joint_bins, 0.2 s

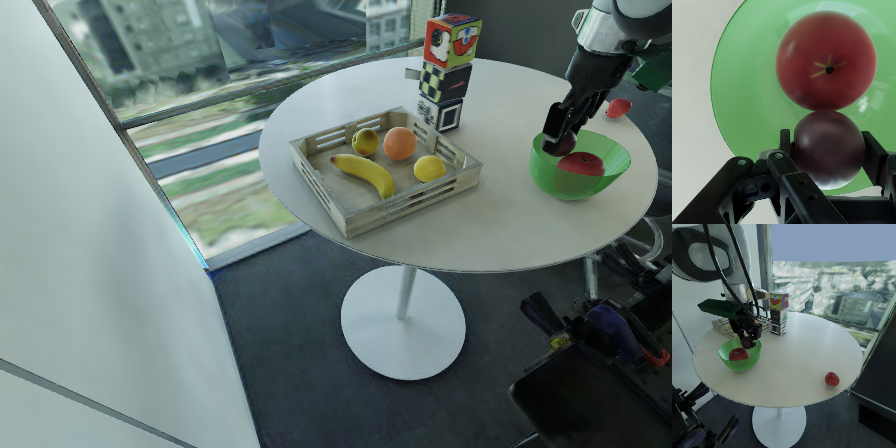R joints -3 0 -4 -146 2 147 -14, 455 -50 84, 0 1 -100, -13 99 1, 52. Camera 162 535 449, 63 -26 -73, -45 -89 -7

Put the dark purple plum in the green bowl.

128 131 128 128 129 131 127 35
